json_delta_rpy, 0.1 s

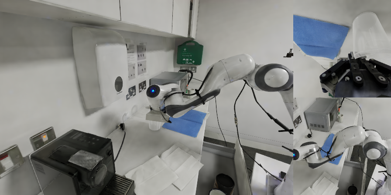R 723 49 120, 30 -65 -70, 91 42 0, 9. Camera 221 785 563, 61 -71 -34, -76 -65 -2

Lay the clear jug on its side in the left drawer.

{"arm": {"position": {"x": -0.1, "y": 0.3, "z": 5.1}, "grip": 0.00}}
